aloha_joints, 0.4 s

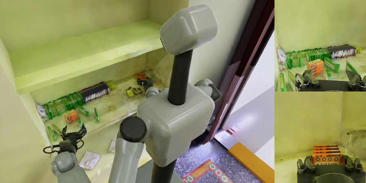R joints -38 48 -21 106 57 -3 70, 618 -271 24, 91 -34 -25, -35 -94 0, 69. L joints 134 -47 -87 -127 -57 4 27, 355 369 125, 89 -37 -27, -39 -92 0, 89. Camera -353 424 926, 62 -42 -66, -55 -83 0
[2.331, -0.819, -1.519, -2.209, -0.990, 0.077, 0.463, 0.99, -0.656, 0.835, -0.371, 1.848, 0.999, -0.058, 1.220, 0.78]

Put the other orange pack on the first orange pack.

[2.331, -0.819, -1.519, -2.209, -0.990, 0.077, 0.463, 1.00, -0.615, 0.840, -0.351, 1.904, 1.038, -0.134, 1.267, 0.32]
